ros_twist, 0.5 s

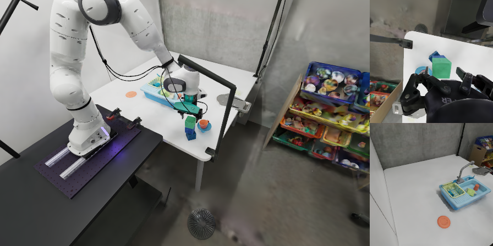R 360 -393 152, 0 0 -100, -16 99 0, 87. Camera -265 -733 848, 60 36 -71, 51 -86 -1

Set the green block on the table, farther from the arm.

twist: {linear: {x: -0.001, y: 0.001, z: -0.017}, angular: {x: 0.00, y: 0.00, z: 0.00}}
gripper: {position: 0.087}
